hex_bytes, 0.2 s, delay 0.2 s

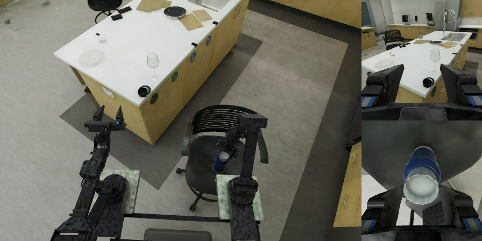R 288 1199 443, 0 100 -3, 79 -2 -62, 65. L -306 700 480, 2 -6 100, 100 5 -2, 69. Camera 1112, 0 86 51, 100 0 0

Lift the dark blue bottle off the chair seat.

7F57F86AB7FB7F6754A6E800800800800800800022
